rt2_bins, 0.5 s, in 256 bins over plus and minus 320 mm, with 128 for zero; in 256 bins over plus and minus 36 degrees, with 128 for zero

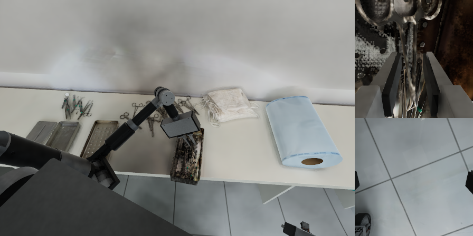R 466 -430 -210, 34 1 -94, 0 -100 -1, 82. L 553 141 34, -1 -52 -85, 32 -81 49, 16. Base. Head 25 50. Camera 139 34 723, 58 26 -77, 43 -90 2

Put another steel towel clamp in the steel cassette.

0 128 128 128 128 128 128 0 127 134 140 129 128 128 115 128 128 128 128 128
